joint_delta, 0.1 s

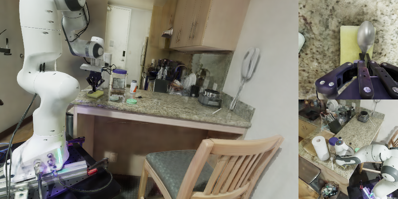R joints 19 -6 20 -136 3 130 0, 374 308 35, -1 -1 -100, -58 81 0, 6. Camera -200 -662 349, 74 60 -29, 66 -74 16

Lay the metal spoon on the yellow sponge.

R501497501496504506505494
